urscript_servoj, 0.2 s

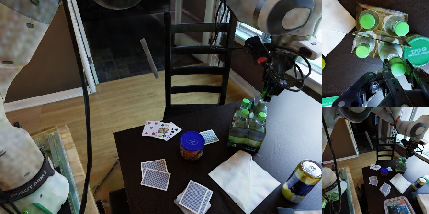R joints -4 44 -7 -75 6 117 28, 723 -120 202, -3 1 -100, 63 77 -2, 26. Camera 149 -400 623, 38 66 -65, 85 -53 -3
servoj([-0.0729, 0.7640, -0.1304, -1.3122, 0.0981, 2.0479, 0.4859])
rq_move(180)

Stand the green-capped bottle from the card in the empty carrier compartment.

servoj([-0.0728, 0.7939, -0.1272, -1.3228, 0.1022, 2.1052, 0.4828])
rq_move(230)
